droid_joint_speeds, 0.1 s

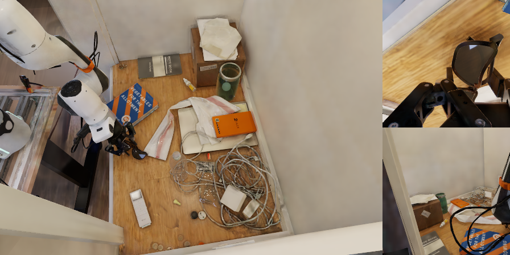R joints 14 27 -2 -148 50 200 -10, 480 -28 27, 34 -19 -92, 46 89 -1, 49. Camera 731 -393 946, -1 45 -89, 100 2 0

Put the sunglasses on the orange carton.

[0.32, -0.06, -0.31, 0.00, 0.10, -0.15, -0.08, 0.89]
